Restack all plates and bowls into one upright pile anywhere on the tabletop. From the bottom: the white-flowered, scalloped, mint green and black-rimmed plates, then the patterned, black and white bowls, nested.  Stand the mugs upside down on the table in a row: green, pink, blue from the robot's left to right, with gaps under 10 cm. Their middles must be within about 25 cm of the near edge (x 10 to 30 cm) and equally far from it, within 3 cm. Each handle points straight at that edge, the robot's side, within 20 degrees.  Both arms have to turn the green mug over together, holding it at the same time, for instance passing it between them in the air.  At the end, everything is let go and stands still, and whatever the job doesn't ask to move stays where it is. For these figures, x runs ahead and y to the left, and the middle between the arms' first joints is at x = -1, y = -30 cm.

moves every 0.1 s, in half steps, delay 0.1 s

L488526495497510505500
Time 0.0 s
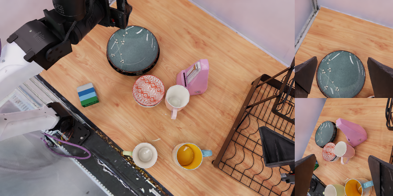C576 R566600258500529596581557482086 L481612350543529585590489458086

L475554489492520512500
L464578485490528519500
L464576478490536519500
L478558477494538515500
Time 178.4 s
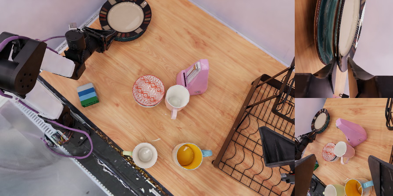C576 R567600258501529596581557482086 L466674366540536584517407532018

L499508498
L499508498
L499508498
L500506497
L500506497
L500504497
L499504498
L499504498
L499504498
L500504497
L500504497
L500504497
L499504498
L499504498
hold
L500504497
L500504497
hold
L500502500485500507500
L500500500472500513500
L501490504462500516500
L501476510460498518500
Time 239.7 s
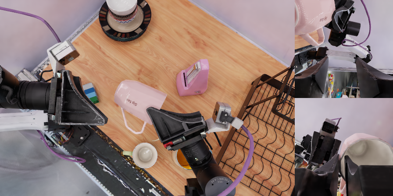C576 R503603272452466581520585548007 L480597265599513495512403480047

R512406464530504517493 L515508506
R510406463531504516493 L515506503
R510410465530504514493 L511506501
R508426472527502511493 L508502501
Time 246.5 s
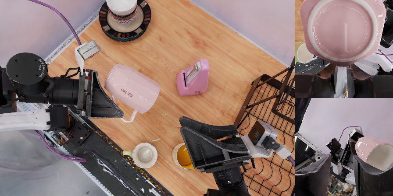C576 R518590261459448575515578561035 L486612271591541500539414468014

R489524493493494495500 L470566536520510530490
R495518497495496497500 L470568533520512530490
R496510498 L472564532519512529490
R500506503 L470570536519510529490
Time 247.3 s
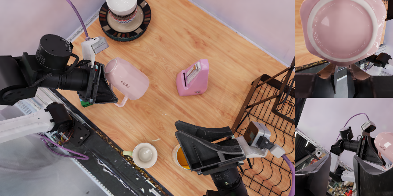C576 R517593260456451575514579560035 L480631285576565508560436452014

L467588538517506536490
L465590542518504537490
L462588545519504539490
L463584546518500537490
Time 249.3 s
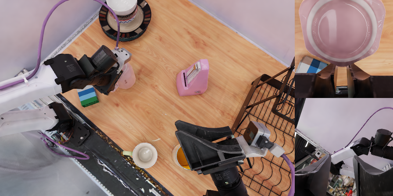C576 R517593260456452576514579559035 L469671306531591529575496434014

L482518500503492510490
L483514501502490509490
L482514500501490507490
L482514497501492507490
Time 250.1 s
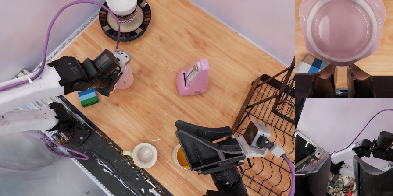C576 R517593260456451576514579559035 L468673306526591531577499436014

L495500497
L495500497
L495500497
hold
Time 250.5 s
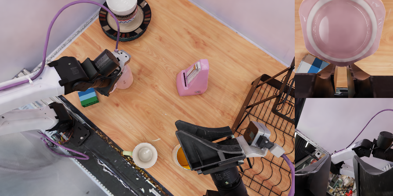C576 R517593260456451576514579559035 L467673306526591531578500437014

hold
hold
hold
L503506500
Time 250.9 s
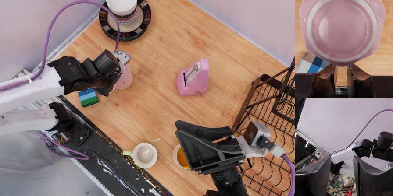C576 R517593260456451576514579559035 L466674306525592531578500437014

L503512500
L501516502
L504520502
L507520505
L511520507503502495490
L512516508503502495490
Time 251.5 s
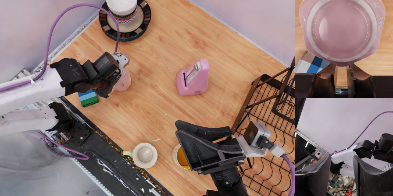C576 R517593260456451576514579559035 L465677305524592530578501437014

L512510508
L514504507
L511504507
L509504505
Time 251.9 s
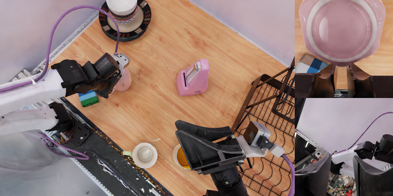C576 R517593260456451576514579559035 L466677305524592531578500437014

L509504505500500497534
L508504504502502499534
L504504502500502500531
L495506497
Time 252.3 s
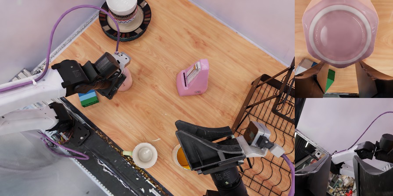C576 R517593260456451576514579559035 L468677307528590533578499437047

L489508493497500505500
L489508491497500505500
L491506492
L489506493
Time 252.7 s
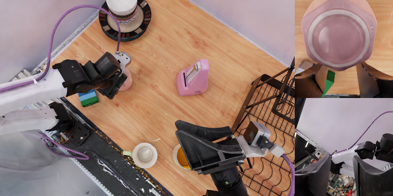C576 R517593260456451576514579559035 L468677307527590533577499437047

L489506493
L491506492
L492504494
L495502497
hold
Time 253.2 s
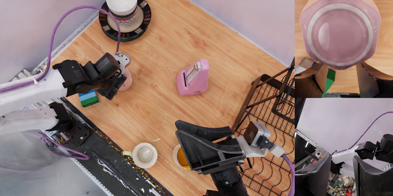C576 R517593260456451576514579559035 L467678306526591532577500437047

hold
hold
hold
R508474504488498505511 L497468497
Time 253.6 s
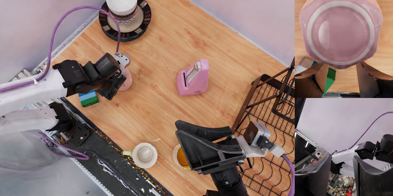C576 R517593260456451576514579559035 L467678306525592531577500437047

R516446507475494508511 L495436494
R525416511462490511509 L502398483500502497489
R527390511455484512500 L516368482503504495489
R520412512451480513500 L536394465502510496492
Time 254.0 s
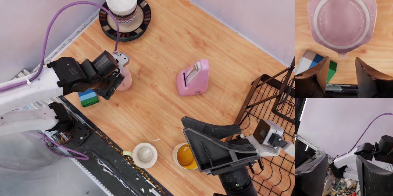C576 R520584261458455579513583554046 L466671304525592530577500436041

R514448517445478515500 L547432450498514501500
R511474519440478516500 L555466441497516505500
R506492516451482513500 L545480460497510505500
R507488515455484512500 L554474465500508500500
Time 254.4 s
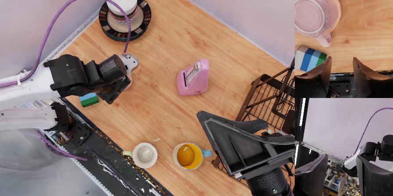C576 R524569263455468583506592539046 L475661295527593526568501426036

R507488512456484513500 L563468466502510496500
R512478514456482513500 L578464456502514496500
R509480508465486511500 L567470465501512494500
R507486505463484512500 L566470466501510494500
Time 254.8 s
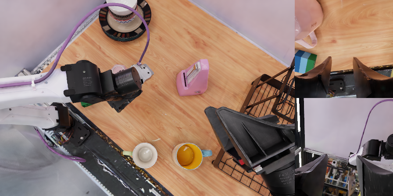C576 R527565265453479586502597525046 L484659288528593523561501421036

R507494505462484514500 L567470465501510494500
R511490507459484513500 L582466452502516493500
R508492504466486513500 L569470461501514494500
R506500501465484511500 L566472463501512494500
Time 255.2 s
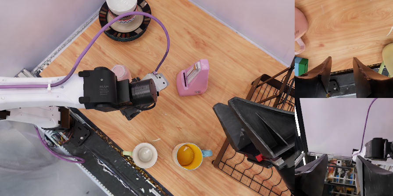C576 R530562266451488586497599512046 L493657282530593520553501415036

R506508501463484512500 L567470462501514494500
R510508502461484512500 L580466452501518494500
R508510501468486511500 L566470458501514494500
R506518498468484511500 L563472460500514497500
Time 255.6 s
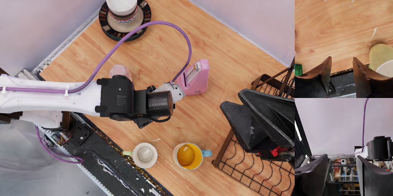C576 R532562268448498585492600497046 L503655275532593518546501411036

R505524496468484508500 L565472459500516497500
R509524498466482510500 L577468449500520497500
R506520495474484506500 L563474457499518496500
R505528493472484507500 L559474456499520498500
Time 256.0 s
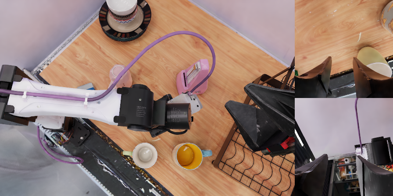C576 R535565270445507583488598484046 L513653268533593515539501408036

R504536492471484509500 L559472456497520500500
R508538494469482510500 L576468444497524500500
R505532493474484509500 L560476453497522500500
R504534492472484510500 L553480451497522500500
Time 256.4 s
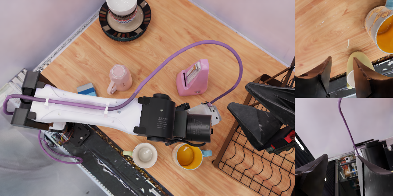C576 R538571271443517580486595471046 L523651262535593513531502405036

R501534489475484511500 L547480456498522501500
R501530486475484511500 L554476452497522500500
R501528486478484511500 L552480454497520500500
R498518486482484510500 L531488466497516503500
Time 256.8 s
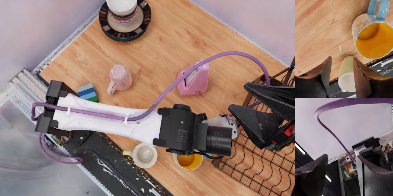C576 R539576272440524577485591460046 L530649257535593511524502403036

R496516485483484511500 L516500479497512503500
R496512485485484510500 L506508485496510501500
R496510485486486512500 L505510488496508498500
R496510485486486512500 L507516486496508498500
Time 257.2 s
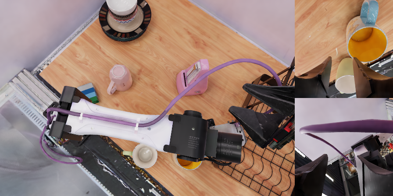C576 R541580272438530572485586452046 L533651254533594509520502402036

R494508484487488513500 L511514488496506495500
R496504485489488512500 L517510486495506494500
R496502485490488513500 L517508486496506493500
R494500487492488512500 L517506486496506493500
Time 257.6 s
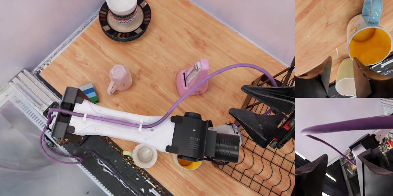C576 R542583272436534569485583446046 L532654254532594509519503402036

R493496488495490512500 L514504486496506493500
R490492488497490513500 L513498487496506493500
R488486486499490511500 L514494488496504493500
R490484488502492512500 L512492490495504494500
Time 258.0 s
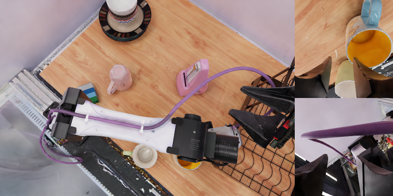C576 R542585272435535568485581444046 L533656254532594509518503402036

R491484489502492512500 L512490490495504494500
R491484489502492512500 L512490490495504494500
R492486491501492510500 L511490491496504493500
R494490492501494507500 L509492492498502494500
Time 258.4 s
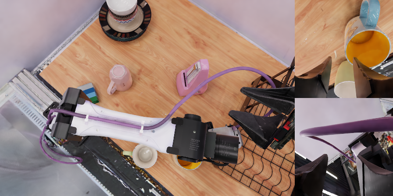C576 R541584271433533566484581443046 L533656253533594507518502402036

R496494495501496504500 L506492495
R497498497 L502494496
L500494500
L500494500
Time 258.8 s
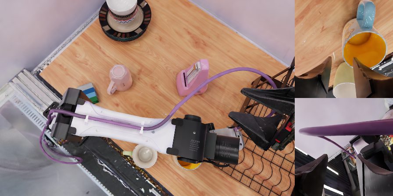C576 R541582271431531565483581444046 L534655252534594507517501401036

L500494503
L498494501
L498494501
L498494501
L498494501
L498494501
L498494501
L498494501
L498494501
L498496501
L500496500
L500500500
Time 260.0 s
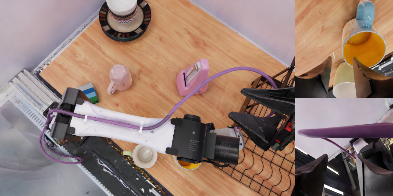C576 R541582271431531565483581444046 L534655252535593506517500401036

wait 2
L502518499
L503534497
L503548497
L503560497
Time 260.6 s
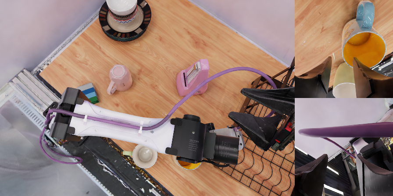C576 R541583271431531565483581443046 L534657252534594507517501401036

L505560496
L507554496
L510536497
L510518497
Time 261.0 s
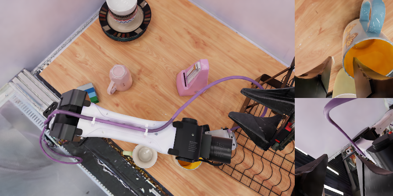C576 R541583271431532565484581443046 L533666252532594507517501401036

L510506497
L506506498
L502506499
L499506498
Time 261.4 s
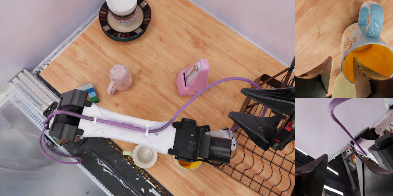C576 R541583271431532565484581443046 L535666252535593506517500401036

L497506500500500500464
L499504498500500500464
L499502498500500500476
hold
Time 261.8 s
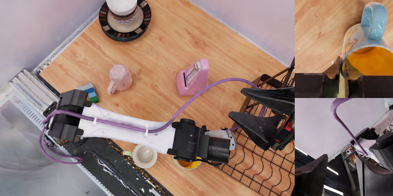C576 R541583271431532565484581443046 L534667252535593507517501401005

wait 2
L500472497504506489496
L502442499508512478496
L494418505515518464496
L493396514517522452496
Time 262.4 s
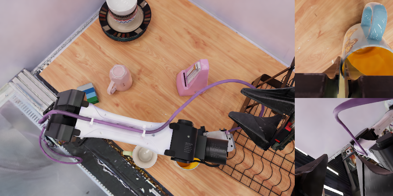C576 R541583271431532565484581443046 L532665251537593507513503401005

L493386529518522441496
L498386541519522435496
L501394548520522434496
L501402548523522434496
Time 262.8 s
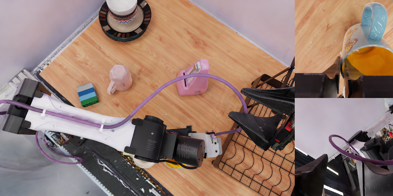C576 R541583271431532565484581443046 L523654255555583507501508400005

L504404549522520432496
L505398550520520431496
L507390549521520428496
L505386550521520428496
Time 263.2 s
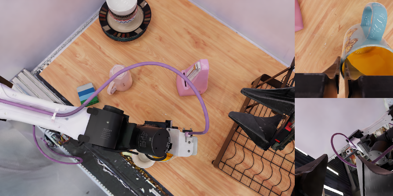C576 R541583271431532565484581443046 L515647261573568505491518402005

L504386551519520429496
L504384551518520428496
L503378547518522428496
L502374543518522425496
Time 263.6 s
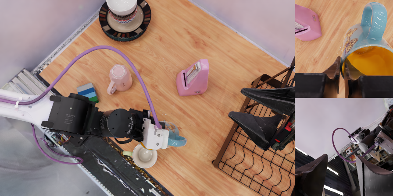C576 R541583271431532565484581443046 L508641268584553504487528405005

R479516500493494504500 L498368538520524424496
R458534496485488507500 L497364537520526424496
R436552496479482509500 L494364534519526426496
R420556491476476509500 L496364529519526426496
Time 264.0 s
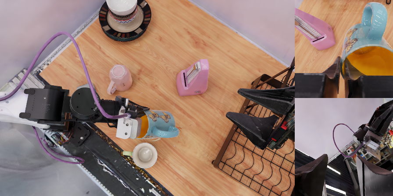C576 R538588272428534561482576437046 L501633276595531498485538409005

R424542488482478507500 L500374518519526435496
R430536488485480504500 L497378513518526438496
R439536486485482504500 L496382508518526441496
R443532488487484503500 L496384508519524442496
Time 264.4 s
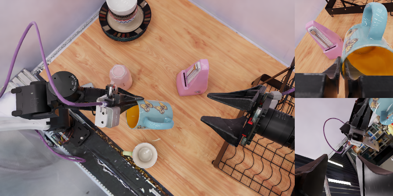C576 R529596271421536550485568428046 L498627280598517492486543411005

R449526488490484503500 L495388507520520446496
R463514490494490502500 L500396500518518453496
R470510492496490501500 L497400500520516455496
R472510492496492501500 L495406504519514458496
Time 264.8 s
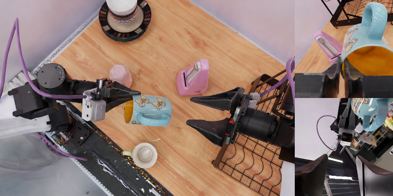C576 R522601271417537543489563423046 L496622282599504485485547413005

R472506492496492501500 L493410511518510459496
R472510492494492502500 L493412511516508460496
R474510493494492502500 L492414509518510462496
R474512493494492502500 L491416508516510463496
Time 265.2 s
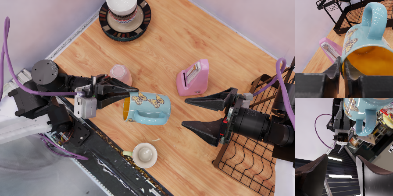C576 R520602270416537540490561422046 L495618283598496481486550415005

R474512493494492502500 L491418511517508465496
R478510495494494502500 L494424508516506469496
R483506496496494501500 L495432504514504473496
R487502497 L498440504512502477496
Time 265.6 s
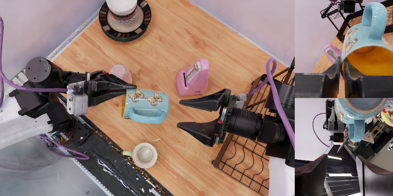C576 R518604270415537537492560420046 L494615283597490477486553417005

R490500498 L501446507512498480496
R489500496 L500450513510496481496
R489500496 L502452514509494482496
R490500498 L502454514509494482496
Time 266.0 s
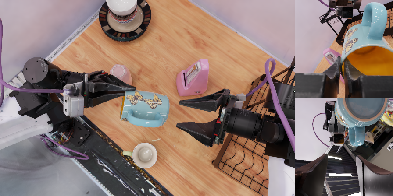C576 R517604269415538537492560420046 L493613282596488475485554417005

R494500499 L501458510508496485496
L499464506507496486496
L499470506505496491496
L500476503505498493496
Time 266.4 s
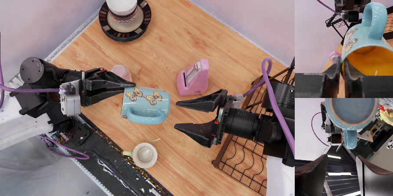C576 R516604269414538535493559420046 L493610283596484476489557419005

L500482503503498495496
L500486503
L500492503
L500496503
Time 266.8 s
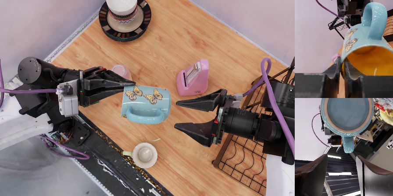C576 R516604269414538535493559419046 L493608283595482475490559420005

hold
hold
hold
hold
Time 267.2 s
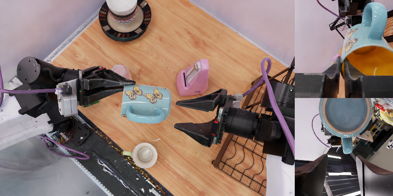C576 R516604269414538535493559419046 L493607284595481476491559420005

hold
R481502493507506502500
R460504484511510504500
R443502482512510505500
R442478486517510502500
R453466503520510502500
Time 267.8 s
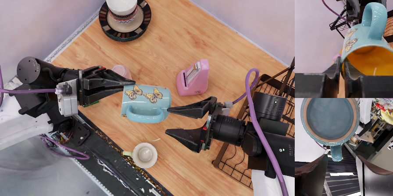C576 R510608266414536536491559420046 L493607284595481476491559420005

R473480512511510501500
R480492514504510502500
R483492511503508500500
R483492504501506502500
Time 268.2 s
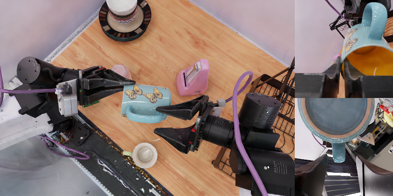C576 R505605267415534540489563423046 L493607284595481476491559420005

R480490498
R481488495
R479490494
R482490494
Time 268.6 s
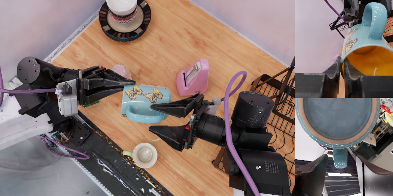C576 R502604268415534540488563423046 L493607284595481476491559420005

R488492495
R496492495
R499494496
R499494493
